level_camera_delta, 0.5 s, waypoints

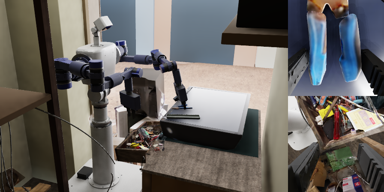R -76 707 1585, 7 100 6, 67 0 -75, 38. L 259 687 1694, 25 97 3, -11 0 99, 50. Camera 813, 0 34 94, 100 0 0

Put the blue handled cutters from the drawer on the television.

R500500500500500500499 L498500500500500500510
